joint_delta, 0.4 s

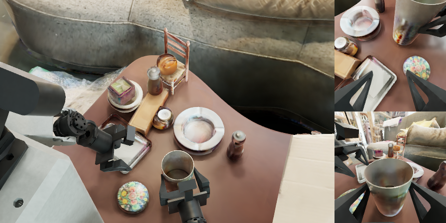R joints 29 -16 9 108 -6 6 25, 408 -96 101, 76 63 -15, 63 -77 -1, 87. L joints 26 54 -68 -112 36 35 10, 410 63 79, 24 -57 -78, -92 -40 1, 79. Camera 21 -259 1095, 48 24 -85, 42 -91 -2

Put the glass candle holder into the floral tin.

R500500500500500500500460 L585455491551508590544501
